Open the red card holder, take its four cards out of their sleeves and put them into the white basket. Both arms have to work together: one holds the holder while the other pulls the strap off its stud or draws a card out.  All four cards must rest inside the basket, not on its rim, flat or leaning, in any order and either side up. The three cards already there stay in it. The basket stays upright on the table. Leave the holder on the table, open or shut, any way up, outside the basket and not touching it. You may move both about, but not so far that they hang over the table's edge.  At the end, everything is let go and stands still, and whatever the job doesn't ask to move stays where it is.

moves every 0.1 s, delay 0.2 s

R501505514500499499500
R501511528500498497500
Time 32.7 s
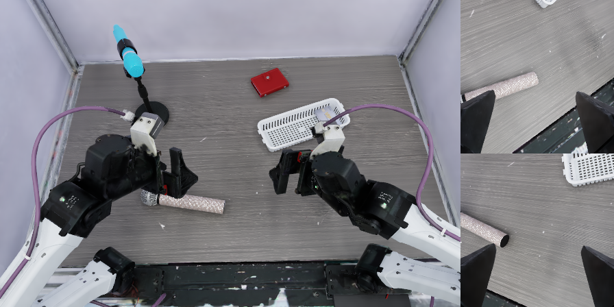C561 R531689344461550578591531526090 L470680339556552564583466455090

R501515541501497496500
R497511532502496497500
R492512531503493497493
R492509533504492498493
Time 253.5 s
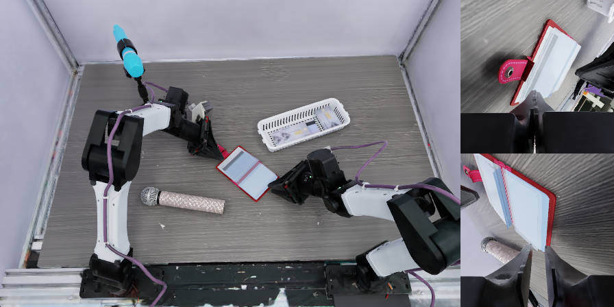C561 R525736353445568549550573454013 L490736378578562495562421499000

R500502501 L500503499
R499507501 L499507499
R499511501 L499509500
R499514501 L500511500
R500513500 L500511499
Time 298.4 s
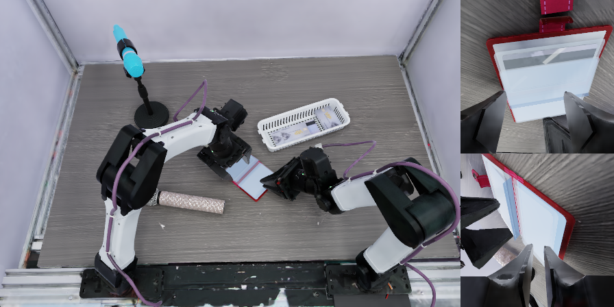C561 R520738358442563551547578458011 L501738368513598512568482572065

R507511495497501496500
R506511494497501496500
R506511494497501496500
R506511495497501496500
R506511496497501496500
R506510496497501496500
R506511495497501496500
R506511495497501496500
R506511495497501496500
R506511495497501496500 L500500500499500500495
R507511495497501496500 L499501500499500500495
R507511495497501496500
R506511495497501496500
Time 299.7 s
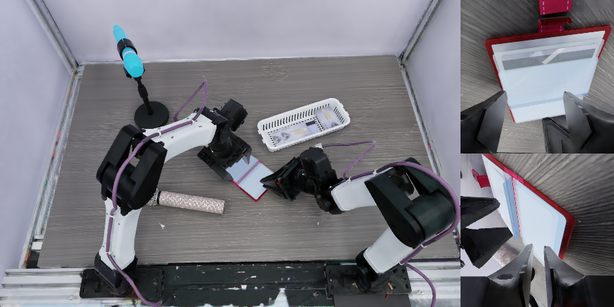C561 R520738358441563551547578458011 L501738368513598512568482572062

R506511494497501496500
R506511494497501496500
R506511495497501496500 L501500500
R506511496497501496500 L501500500
R506511496497501496500 L501498501
R506511495497501496500 L500497501
R506511495497501496500 L500496501500500501495
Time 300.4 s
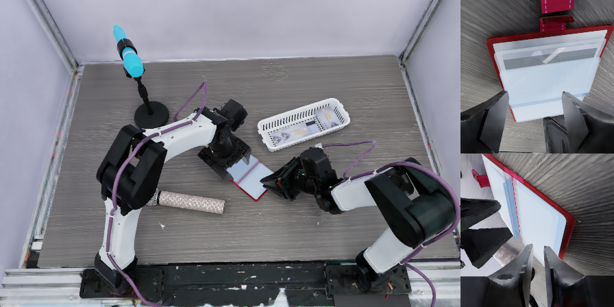C561 R520738358441563551547578458011 L501738368513598512568482572060

R506511495497501496500 L501495501501500501495
R507511495497502496500 L502493502501500500495
R507511495497502496500 L503492502
R506511495497502496500 L503492503
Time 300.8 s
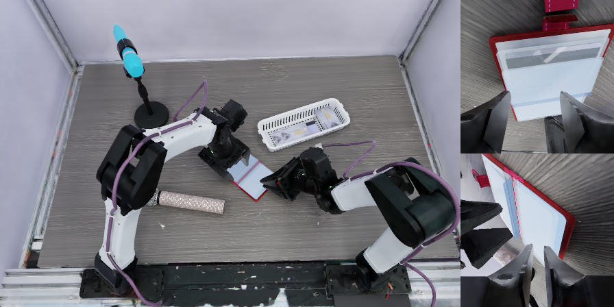C561 R520738358441563551547578458011 L500738367513599511568483572056

R506510496497502496500 L503492503
R506510496497502496500 L504492504
R506511496497502496500 L504492504
R506511495497502496500 L504492504
R506511495497502496500 L503493504
R506511495497502496500 L502495503
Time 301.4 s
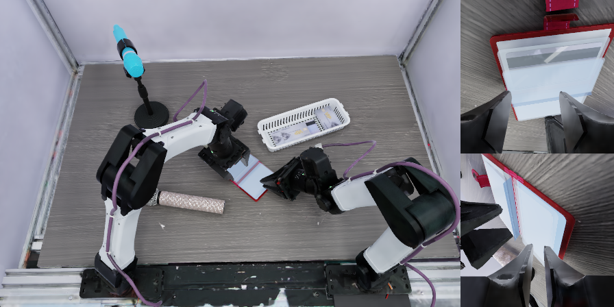C561 R520738358441563551547578458011 L500738367513599511568484572054

R506511496497502496500 L502496503
R506510496497502496500 L502496503
R506510496497502496500 L502496503
R506511495497501496500 L502497503
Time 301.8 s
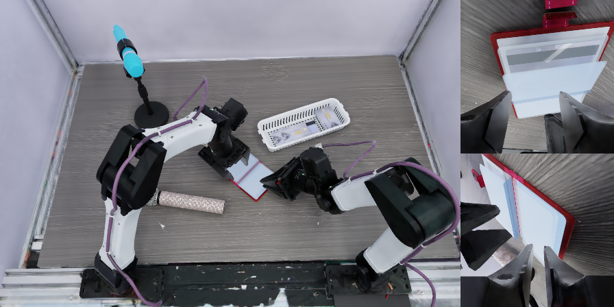C561 R520738358441563551547578458011 L500737367512599510568484572054

R507511495497502496500 L502497503
R507511495497502496500 L502497503
R506511495497502496500 L502497503
R506510496497502496500 L502497503
R506510496497502496500 L502497503
R506510496497502496500 L502497503
R506511495497502496500 L502498502
R506511495497502496500 L501498502
R507511495497502496500 L502499502
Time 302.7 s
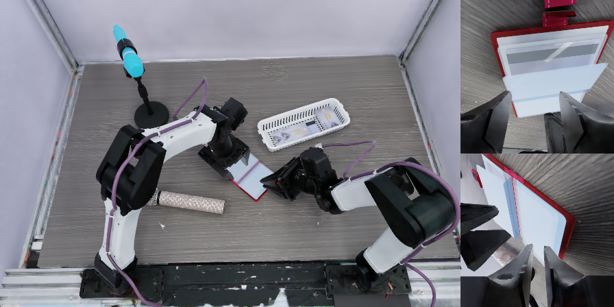C561 R520738358441563551547578458011 L500737367512599510568484572054

R506510496497502496500 L501499503
R506510496497502496500 L502500502
R506510496497501496500 L501500503
R507511495497502496500 L502500502
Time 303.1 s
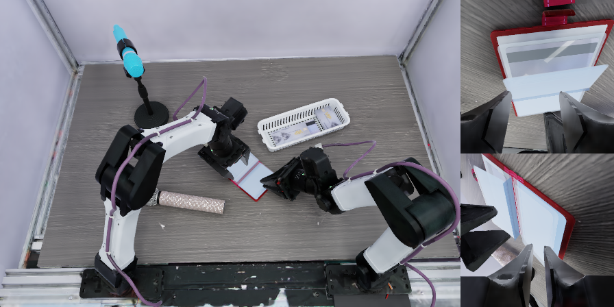C561 R520738358441563551547578458011 L500736367513599511568484572054

R507511495497502496500 L501500502
R506511495497501496500 L502500502
R506510496497502496500 L501500502
R506510496497502496500 L501500502501499500517
R506511495497502496500 L501500502501500500517
R506511495497502496500 L500500501500500500513
R506511495497502496500 L496502497
R506511496497502496500 L496503496
